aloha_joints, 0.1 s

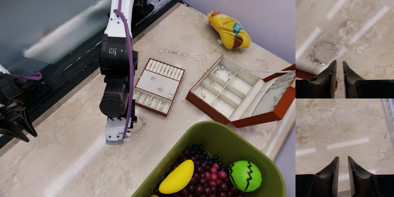R joints -10 33 34 -35 -1 0, 224 -340 167, 81 -13 -57, -17 -99 -1, 16. L joints -53 143 133 -56 -2 -4, 344 -129 60, 27 -30 -91, -73 -68 1, 12. Camera 529 -248 645, -28 35 -89, 76 65 2
[-0.917, 2.501, 2.325, -0.972, -0.027, -0.075, 0.14, -0.181, 0.581, 0.598, -0.612, -0.017, 0.006, 0.19]

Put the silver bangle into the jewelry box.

[-0.906, 2.526, 2.363, -1.023, -0.024, -0.045, 0.14, -0.181, 0.581, 0.598, -0.612, -0.017, 0.006, 0.19]
